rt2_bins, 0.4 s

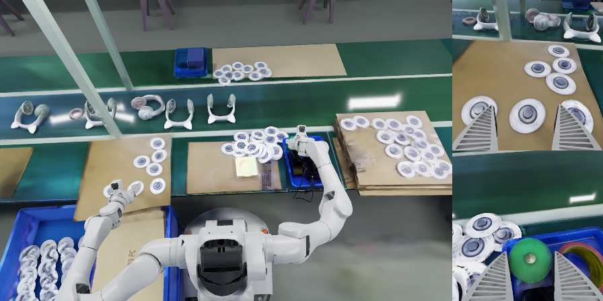R 691 -410 77, 61 -7 -79, -12 -99 0, 72. L 418 491 117, 71 12 -69, 16 -99 0, 100. Camera -194 -31 1414, 53 1 -85, -2 -100 -3

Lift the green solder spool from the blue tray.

0 128 127 127 127 128 128 124 128 128 128 128 128 128 41
